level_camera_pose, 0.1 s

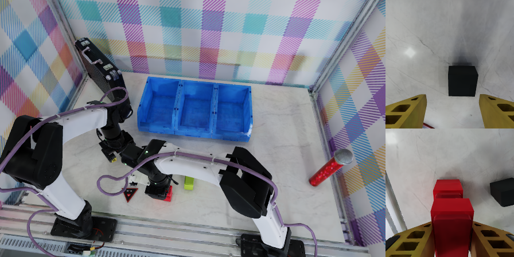R -87 767 277, 0 100 1, 17 -1 98, 31. L -251 785 419, 0 100 -4, 74 3 67, 55. Camera 833, 2 82 57, 100 -2 0
R478692319500600501517499598031 L437696355500600496574503567055

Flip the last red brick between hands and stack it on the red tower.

R477692319500600501517499598024 L438700357501600500574499567054
